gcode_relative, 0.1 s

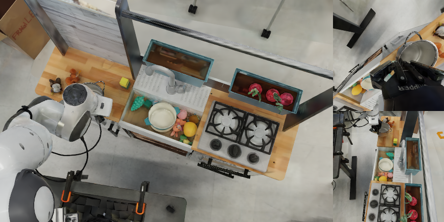R 610 137 76, 7 7 -100, 71 70 9, 8. Camera 394 -206 1267, 22 5 -97, 19 -98 -1

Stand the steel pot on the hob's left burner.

G91 G1 X-0.2 Y-1.0 Z13.5 A0.0 B0.0 C0.0 S0.0
